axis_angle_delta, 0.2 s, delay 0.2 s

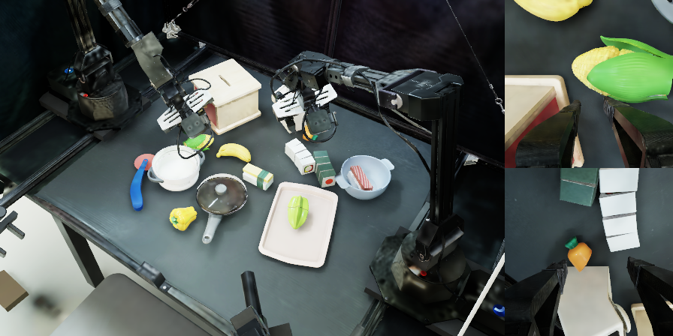R 188 -70 99, 18 -5 -98, -78 61 -18, 55. L 78 188 35, 32 -18 -93, -82 43 -37, 20. Camera -605 -449 915, 55 37 -75, 57 -82 1

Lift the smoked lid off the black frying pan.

right position: 4.4 2.1 -1.3; rotation: -0.24 -0.28 0.93 5.7; gripper: 5.6
left position: -1.7 -0.7 -0.2; rotation: 0.31 0.47 -0.82 1.7; gripper: 2.0
